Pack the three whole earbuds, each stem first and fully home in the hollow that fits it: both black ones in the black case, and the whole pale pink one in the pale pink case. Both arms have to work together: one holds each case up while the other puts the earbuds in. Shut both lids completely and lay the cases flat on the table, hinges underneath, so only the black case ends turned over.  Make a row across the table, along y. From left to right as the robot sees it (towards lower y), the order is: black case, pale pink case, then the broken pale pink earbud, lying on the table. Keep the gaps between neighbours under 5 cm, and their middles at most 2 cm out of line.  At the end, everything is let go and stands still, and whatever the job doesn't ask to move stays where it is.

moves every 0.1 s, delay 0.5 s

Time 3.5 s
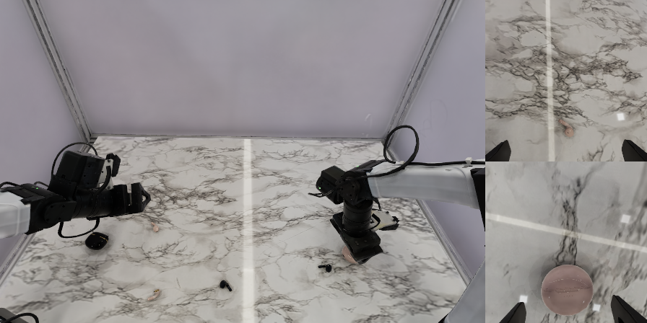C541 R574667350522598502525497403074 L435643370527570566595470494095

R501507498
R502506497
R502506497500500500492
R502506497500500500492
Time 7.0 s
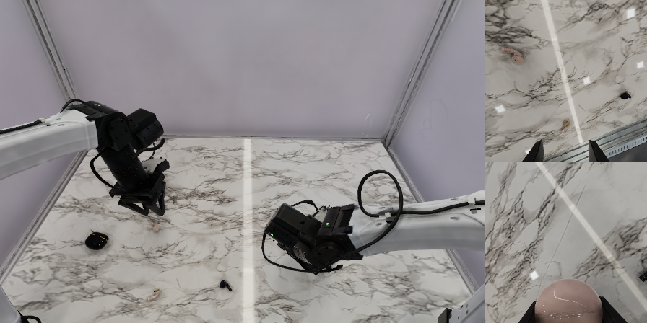C541 R532657349492576564583541461049 L454637355523597497595477478039

R388463498554446512490 L500501493497501500500
R384467494556443513490 L500501496
R380464491558440516490 L500501498
R390449493556444519490
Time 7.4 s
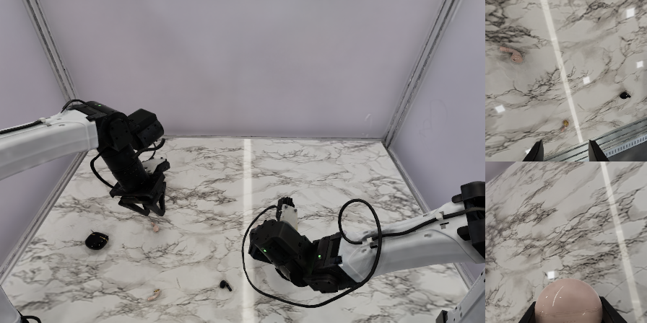C541 R510653354463551578588546512049 L454637354524597496595476478039

R406435488552449520490
R434434482541460517490
R451438479533469515490
R470449480523479512490
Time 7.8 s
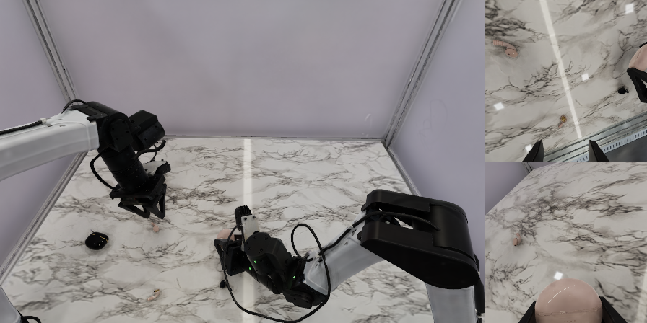C541 R484664354429531564571532563049 L455637352524597493594475478039

R483459484516487510490
R490465489512492510490
R492466493509495510490
R493466495508497510490
